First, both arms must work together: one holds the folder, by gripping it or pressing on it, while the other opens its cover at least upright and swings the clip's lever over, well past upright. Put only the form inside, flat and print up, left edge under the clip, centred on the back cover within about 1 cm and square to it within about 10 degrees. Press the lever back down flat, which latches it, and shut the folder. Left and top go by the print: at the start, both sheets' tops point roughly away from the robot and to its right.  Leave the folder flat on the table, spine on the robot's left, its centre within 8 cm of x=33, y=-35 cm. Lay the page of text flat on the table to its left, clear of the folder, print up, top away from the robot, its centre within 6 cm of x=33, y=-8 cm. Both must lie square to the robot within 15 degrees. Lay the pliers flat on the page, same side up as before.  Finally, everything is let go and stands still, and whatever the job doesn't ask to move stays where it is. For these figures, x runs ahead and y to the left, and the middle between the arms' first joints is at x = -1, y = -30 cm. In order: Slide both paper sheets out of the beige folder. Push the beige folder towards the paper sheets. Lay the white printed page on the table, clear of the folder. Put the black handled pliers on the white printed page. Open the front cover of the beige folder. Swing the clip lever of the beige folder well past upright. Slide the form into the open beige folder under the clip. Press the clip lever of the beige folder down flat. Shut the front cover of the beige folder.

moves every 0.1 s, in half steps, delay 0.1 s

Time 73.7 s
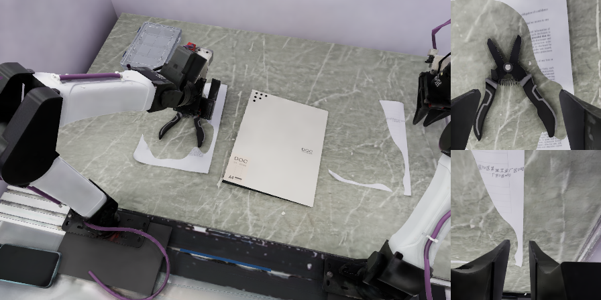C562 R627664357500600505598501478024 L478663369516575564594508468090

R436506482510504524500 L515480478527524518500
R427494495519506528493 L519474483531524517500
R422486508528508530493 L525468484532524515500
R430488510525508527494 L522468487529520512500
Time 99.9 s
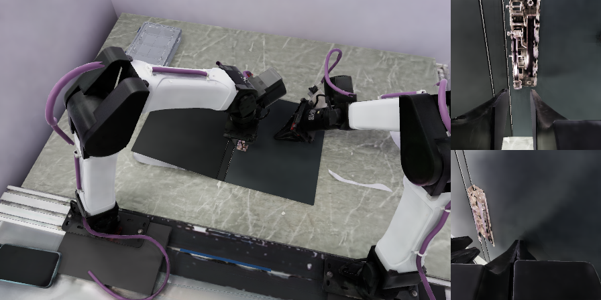C562 R534679356436569534567572480000 L510673348508594533596502474025

R515512503497506495500 L496530501
R515512503497504495500 L496522501
R515512503497506495500 L498516500
R515512503497506495500 L498512500
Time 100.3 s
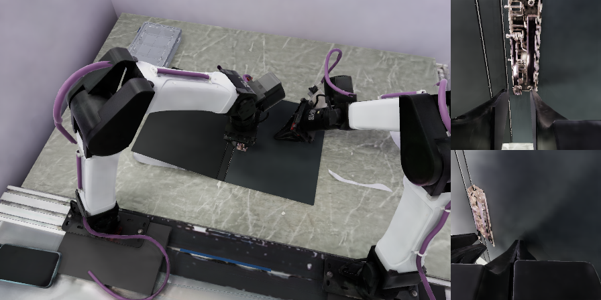C562 R534679356436569534567572480000 L510675348507594533596502474025

R515512503497506495500 L498510499
R515512503497504495500 L498510499496502501495
R515512503497506495500 L495510497496502501495
R515512503497506495500 L495510497496500501494
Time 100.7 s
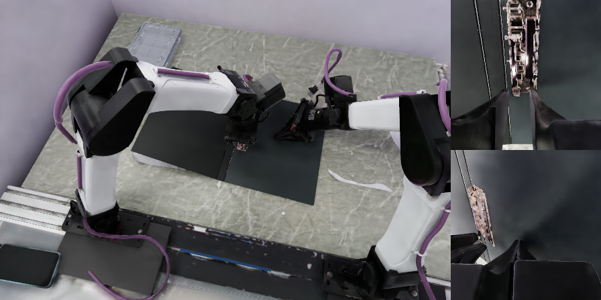C562 R534679356436569534567572480000 L510676348508594533596502474021

R515512503497506495500 L497508497496500501494
R515512503497504495500 L500504498498500500495
R515512503497504495500 L500502500498500500494
R515512503497506495500 L500498500500500498494
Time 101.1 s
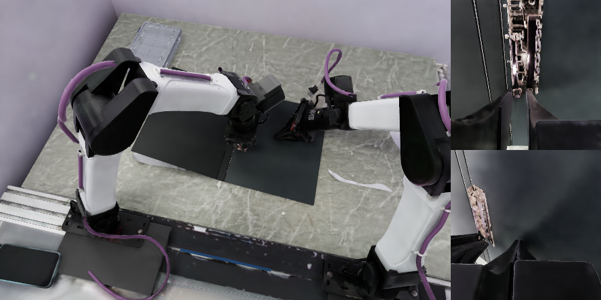C562 R534679356436569534567572480000 L509677347507594532596502473015

R515512503497506495500 L500498502500500498494
R515512503497506495500 L500496502500500498495
R515512505497504495500 L502496501500500498495
R515512503497506495500 L502496501500500498495
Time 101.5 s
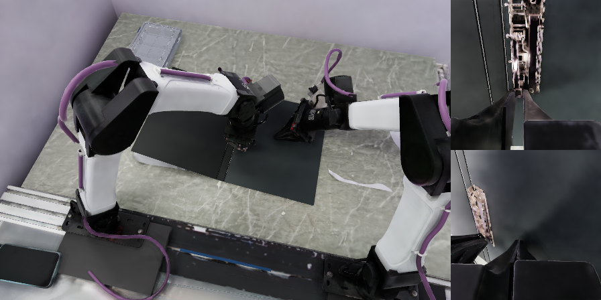C562 R534679356436569534567572480000 L509677347507595532596502474009

R515512503497506495500 L502496501500500498495
R515512503497506495500 L502496501502500500507
R515512503497504495500 L502496501
R515512503497504495500 L502496501
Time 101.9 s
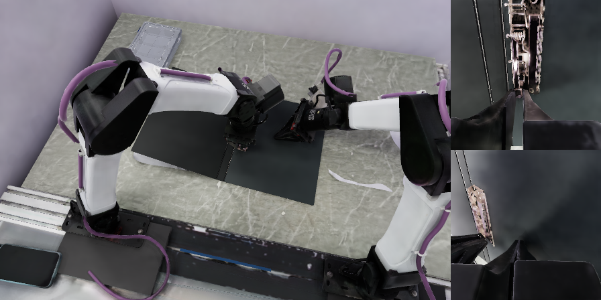C562 R534679356436569534567572480000 L509677347507595532596502474009

R515512503497506495500 L502496501
R515512503497506495500 L502496501
R515512503497506495500 L502496501
R515512503497506495500 L502496501
R515512503497504495500 L502496501
R515512503497506495500 L502496501
R515512503497506495500 L502496501
R515512503497506495500 L502496501
R515512503497504495500 L502496501
R515512503497506495500 L502496501
R515512503497506495500 L502496501
R515512503497506495500 L503480505
R515512503497506495500 L504466509
R515512503497506495500 L506450515
R515512503497504495500 L507440523
R515512503497506495500 L509438531
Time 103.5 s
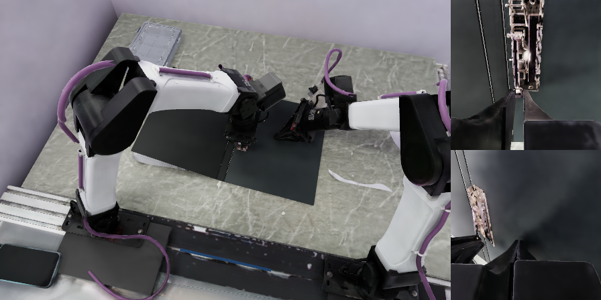C562 R534679356436569534567572480000 L509675348506595531596503473009

R515512503497504495500 L513440538
R515512503497506495500 L515446546
R515512503497506495500 L516454550
R515512503497506495500 L516468552
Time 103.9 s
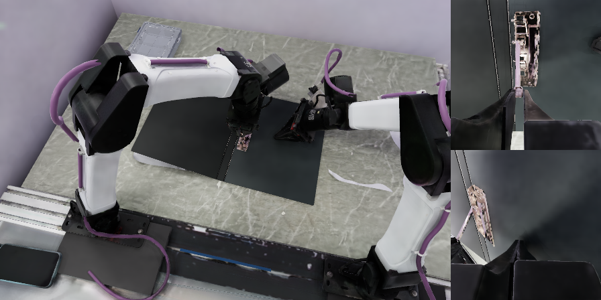C562 R534679356436569534567572480000 L511667353507594532596502474009

R515512503497504495500 L516480550
R515512503497504495500 L519488555
R515512503497504495500 L521492563
R515512503497504495500 L522500569
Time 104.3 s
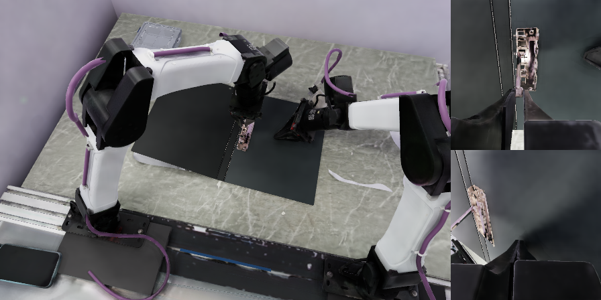C562 R534679356436569534566572481000 L512663358506595530596503473009

R515512503497504495500 L522510569
R515512503497504495500 L519514553
R515512503497504495500 L517522547
R515512503497504495500 L516528541
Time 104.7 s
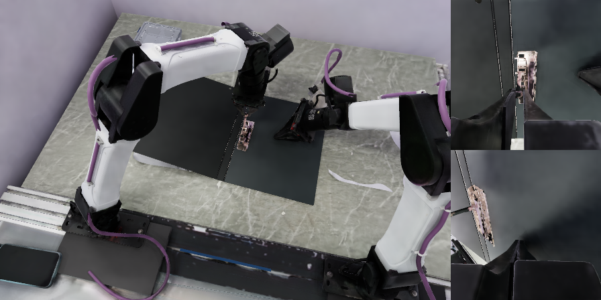C562 R534679356436569534566572481000 L514663365506595531596502474009

R515512503497504495500 L516530541
R515512503497504495500 L515530536
R515512503497504495500 L511532530
R515512503497504495500 L510534526
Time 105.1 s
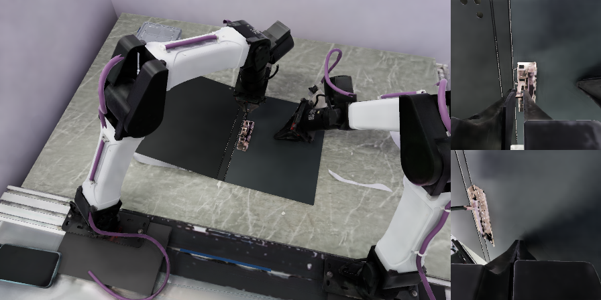C562 R534679356436569534566572481000 L515664369507595532596502474009

R515512503497504495500 L512536526
R515512503497504495500 L512540526
R515512503497504495500 L510542526
R515512503497504495500 L509540522
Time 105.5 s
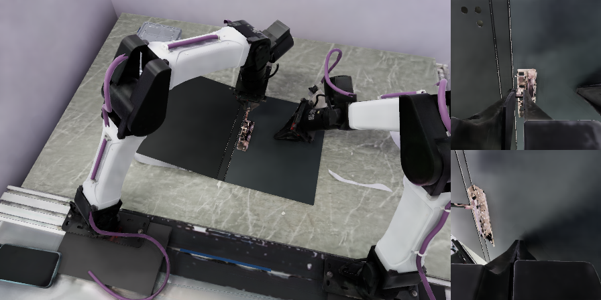C562 R534679356436569534566572481000 L516665371507594533596502474009

R515512503497504495500 L508536517
R515512503497504495500 L507532511
R515512503497504495500 L506530507
R515512503497504495500 L505526503
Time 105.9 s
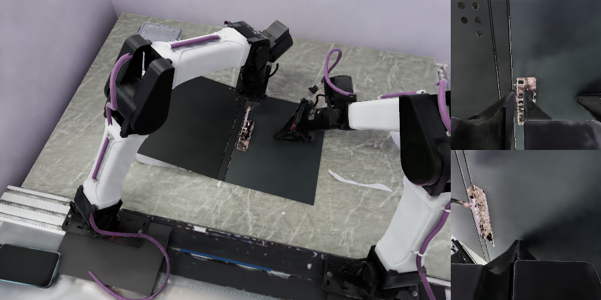C562 R534679356436569534566572481000 L516666373508594533597501474009

R515512503497504495500 L505526503
R515512503497504495500 L504524501
R515512503497504495500 L504520499
R515512503497504495500 L501514494
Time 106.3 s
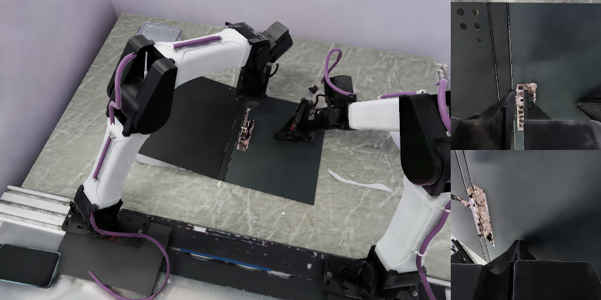C562 R534679356436569534566572481000 L517668375508594534597501474009

R515512503497504495500 L496506493
R515512503497504495500 L495502489
R515512503497504495500 L495502489
R515512503497504495500 L495502489
R515512503497504495500 L495502489
R515512503497504495500 L496502491
R515512503497504495500 L496502491
R515512503497504495500 L496502491
R515512503497504495500 L496502491
R515512503497504495500 L496502491
R515512503497504495500 L496502493
R515512503497504495500 L496502493
R515512503497504495500 L498502492
R515512503497504495500 L496502493
R515512503497504495500 L496502493
R515512503497504495500 L497502495
R515512503497504495500 L497502495
R515512503497504495500 L497502495
R515512503497504495500 L497502495
R515512503497504495500 L497502495
R515512503497504495500 L497502495496502501531
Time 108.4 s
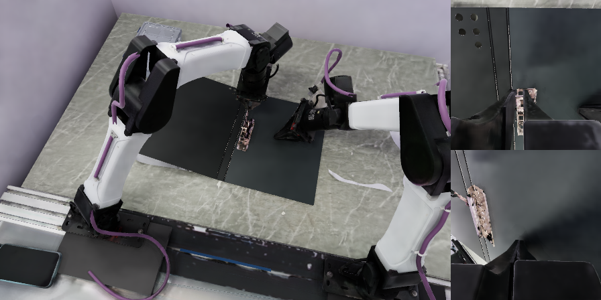C562 R534679356436568534566572481000 L517669375507594534597502474009

R515512503497504495500 L497502495496502501531
R515512503497504495500 L499500502500500500525
R515512503497504495500 L508490525511498495500
R515512503497504495500 L512488534515496494500
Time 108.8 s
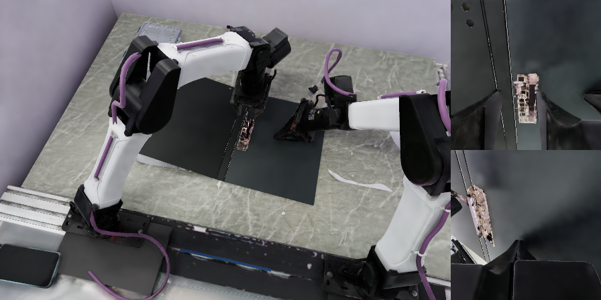C562 R534679356436568534566572481000 L515671370506597525596501472039

R515512503497504495500 L510488535516498496500
R515512503497504495500 L509490531516498496500
R515512503497504495500 L508490525512498497500
R515512503497504495500 L507490519510498498500
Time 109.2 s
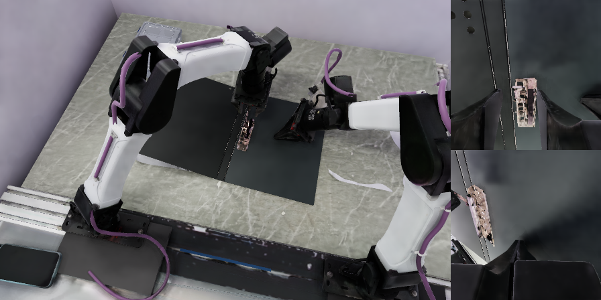C562 R534679356436568534566572481000 L516671372507596529596501473039

R515512503497504495500 L506478523
R515512503497504495500 L509462529
R517482502497504495500 L504440528
R521454501497504495500 L492426520
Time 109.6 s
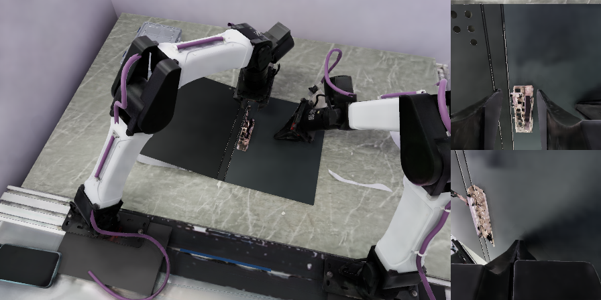C562 R534679356436568534566572481000 L519668375509594533596500473039

R526440498496504493514 L447438502495500505500
R534426494495504489506 L416452493492500508500
R529416493500502490500 L400466487492500508500
R536424487501500485500 L392460486493500504500
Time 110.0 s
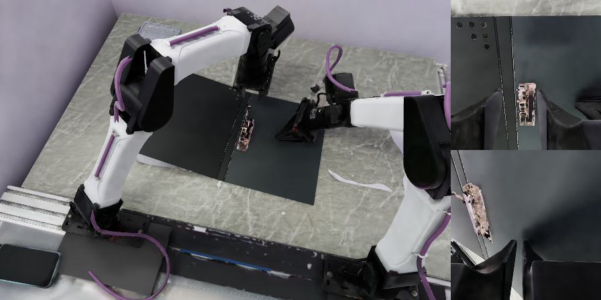C562 R537677354441575532571566476003 L513662378506594533596503473039

R542426488504500483505 L399454491
R551430488505498478506 L400460493
R540432497508498484505 L431470496500502492500
R542434496508498482505 L434476497500504492500
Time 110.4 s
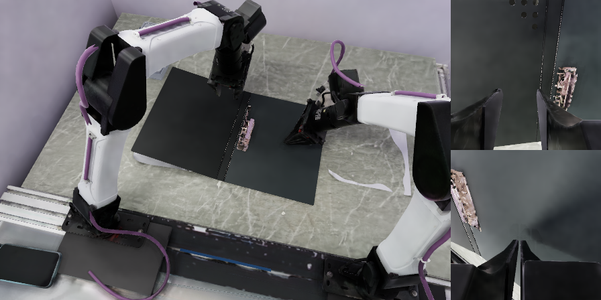C562 R542676350449581529578557474005 L499658377504595532597505475039

R544438494508498482505 L434480497500504492500
R549438489507498478500 L419480495498506492500
R540436497508498484500 L434478497498504492500
R542436496508500482505 L434474499500504492500
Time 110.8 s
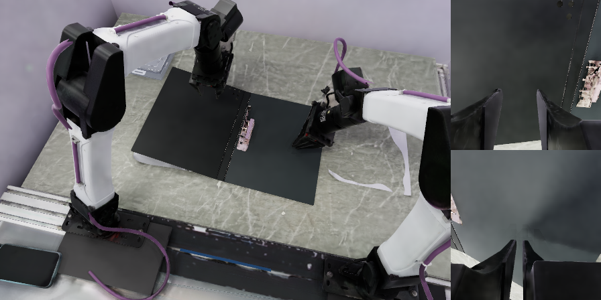C562 R547675347460588526585547475010 L487658377503595531597505475039

R544438494508500480505 L434476497502506491500
R549438489507500478500 L417482489498506492500
R540438495508500484500 L432482491498504492500
R549440489509498477505 L464480494500504492500
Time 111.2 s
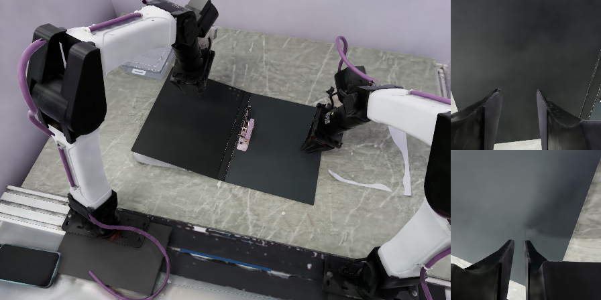C562 R553674343471593524590535475014 L475656378503595531597505476039

R561442479507498470505 L494484493500506492500
R575444468503498460509 L507492488498508492500
R576444464502498458505 L507492484498506492500
R561452469503500469500 L507492484498504492500
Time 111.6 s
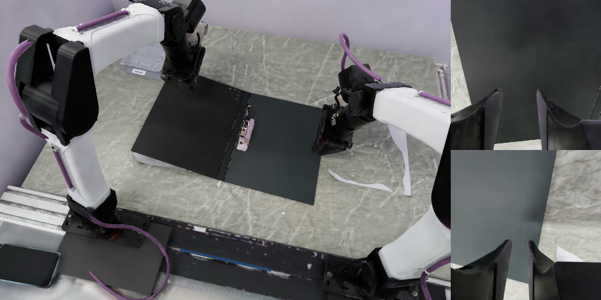C562 R561671340486596524595520478022 L472655379504594533597505475039

R554464469499500471500 L505492486498504492500
R546474469500500475500 L506490492499502494500
R542478468499500478500 L503494497
R529482477501500487500
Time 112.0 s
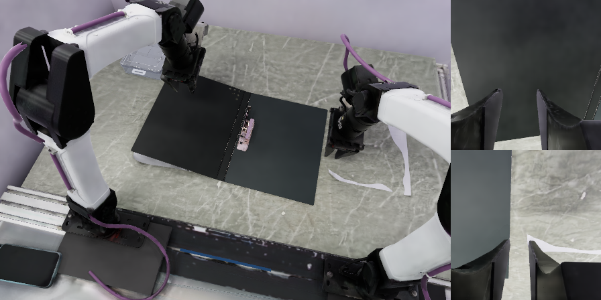C562 R569671336502597522598503478024 L473654378508594532596501473039

R518482488505502495500
R509484496
R504486501507502503500
R502486508509502504500
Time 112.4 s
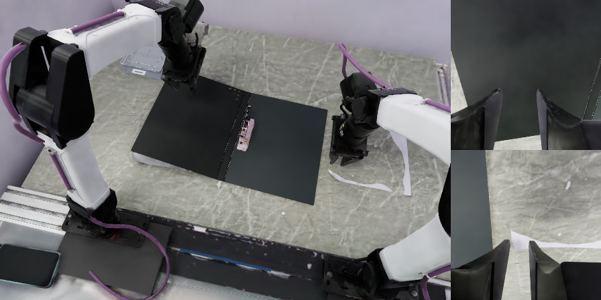C562 R572673333507598519598497479024 L473654377508594532596500473039

R500488510510502506500
R500490508510502506500
R500486508508502506500
R498480509508502506500
